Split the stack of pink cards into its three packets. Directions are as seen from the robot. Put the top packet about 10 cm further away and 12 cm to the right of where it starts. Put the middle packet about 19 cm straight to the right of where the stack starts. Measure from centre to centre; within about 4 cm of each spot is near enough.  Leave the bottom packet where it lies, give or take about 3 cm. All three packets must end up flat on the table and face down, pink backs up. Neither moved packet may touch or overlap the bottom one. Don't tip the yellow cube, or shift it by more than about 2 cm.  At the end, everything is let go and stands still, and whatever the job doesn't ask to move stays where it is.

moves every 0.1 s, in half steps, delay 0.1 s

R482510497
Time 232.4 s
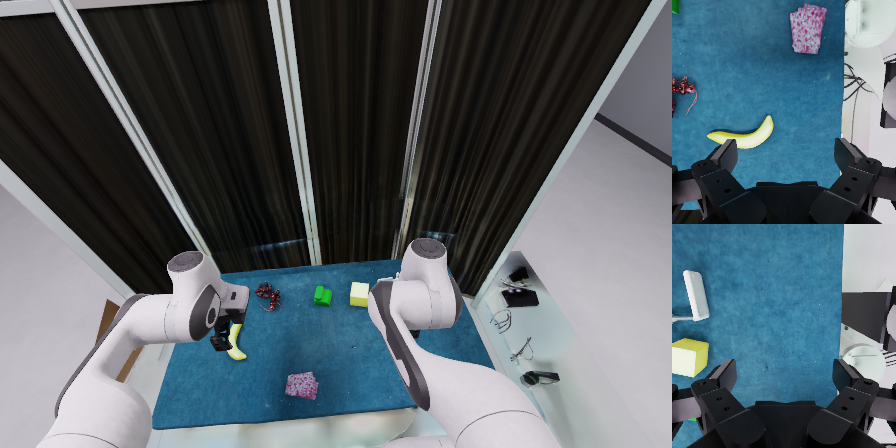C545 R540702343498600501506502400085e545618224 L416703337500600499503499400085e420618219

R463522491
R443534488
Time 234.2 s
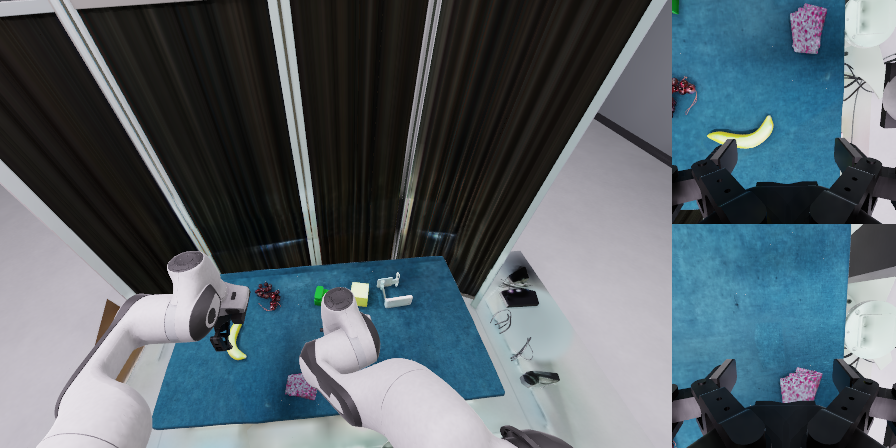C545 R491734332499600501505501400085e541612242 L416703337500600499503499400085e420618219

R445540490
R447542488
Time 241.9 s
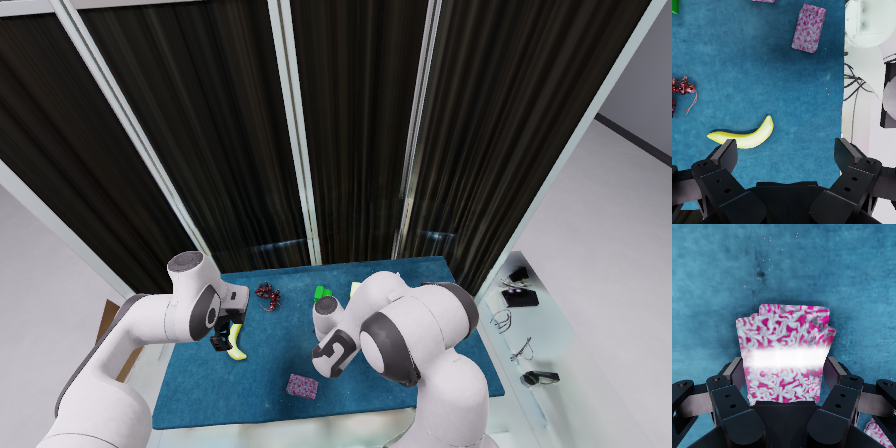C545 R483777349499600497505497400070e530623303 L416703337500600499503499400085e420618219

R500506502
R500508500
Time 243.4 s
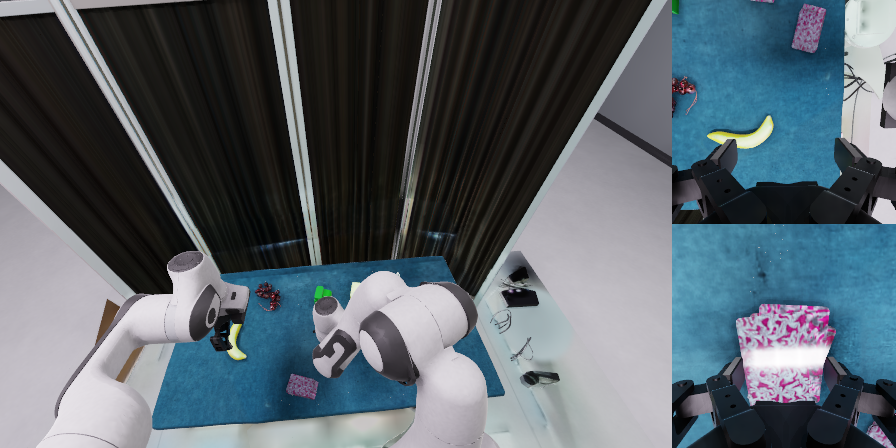C545 R483778349500600498505498400070e529624303 L416703337500600499503499400085e420618219

R498502502498500500516
R498502502498500500516
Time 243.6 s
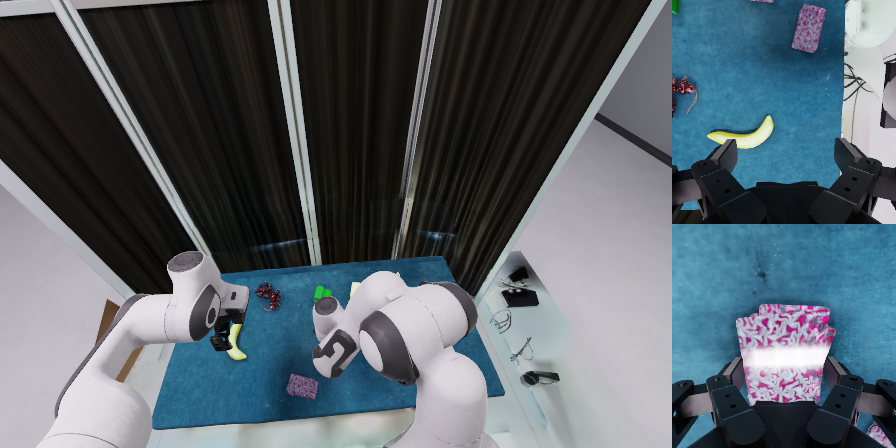C545 R483778350500600497505497400073e529624304 L416703337500600499503499400085e420618219

R500500502500500500509
R496478496500508500488
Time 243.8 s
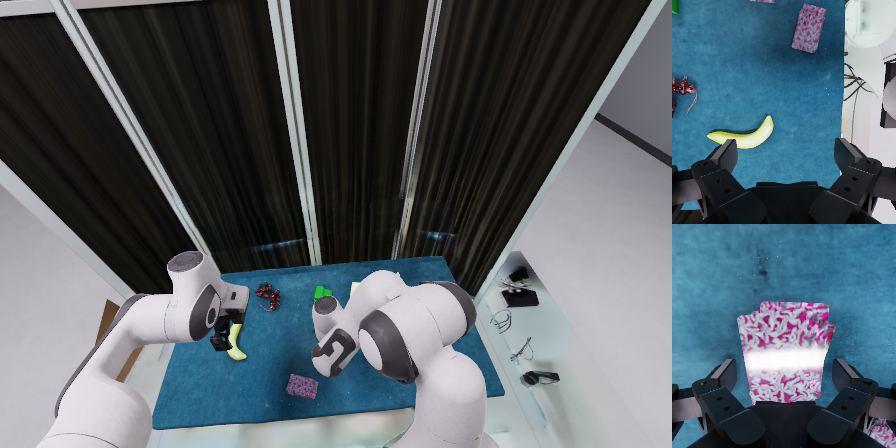C545 R483778350500600497505497400085e529624304 L416703337500600499503499400085e420618219

R493458489500516500487
R476452470500514500490
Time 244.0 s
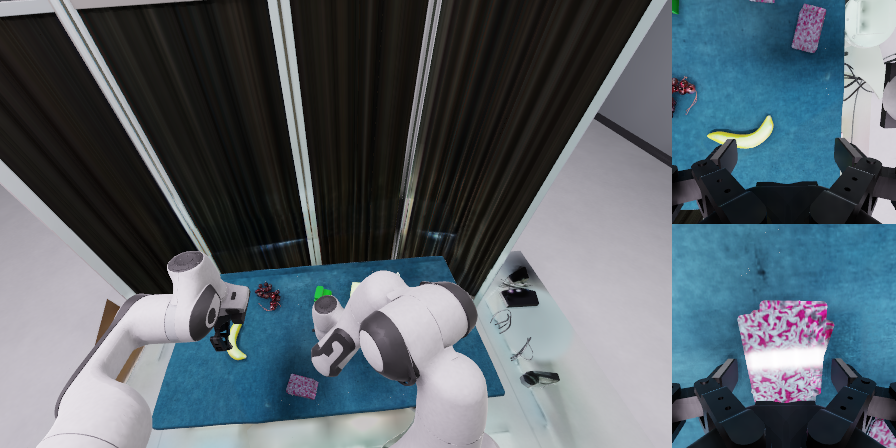C545 R482776350499600497501497400078e530623302 L416703337500600499503499400085e420618219

R461460455500512500500
R456472450498512500500
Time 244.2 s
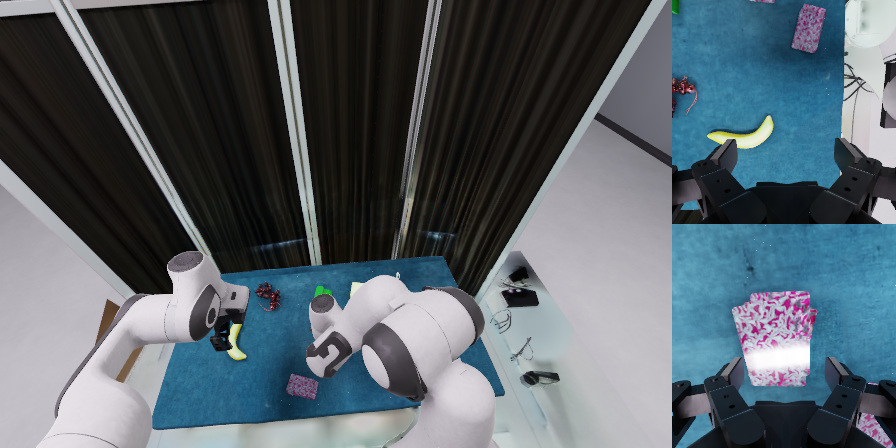C545 R480771348499600497497497400072e530620298 L416703337500600499503499400085e420618219

R457480453500512498500
R455486454500512498500
